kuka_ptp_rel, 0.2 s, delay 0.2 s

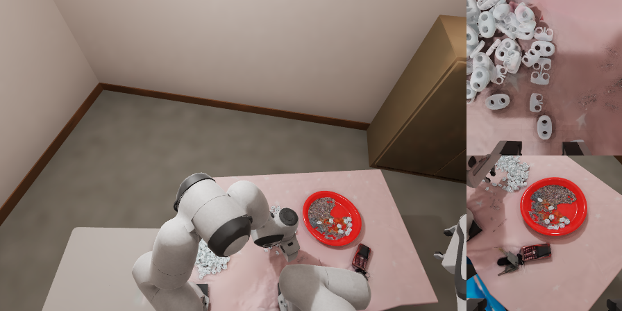R joints -7 -44 -62 -133 -20 102 -56, 113 -625 370, 21 24 -95, 74 -67 0, 78. L joints -44 24 -13 -144 19 165 38, 220 -160 46, -2 1 -100, -92 -40 1, 27. Camera -107 20 1199, 57 1 -82, -1 -100 -2

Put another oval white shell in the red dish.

L: PTP_REL {A1 0.28, A2 0.11, A3 -0.21, A4 0.04, A5 0.47, A6 -0.01, A7 -0.35}
